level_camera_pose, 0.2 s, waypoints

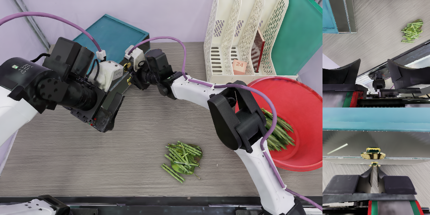R -124 648 508, -76 43 49, 55 0 84, 12. L -180 493 259, 23 91 34, 84 0 -55, 86. Camera 707, -1 86 50, 100 2 0
R469662377424543549555500584012 L455623315523591534584500445086

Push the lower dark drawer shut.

R468664377425546548555501584012 L455624315523591534584499445086
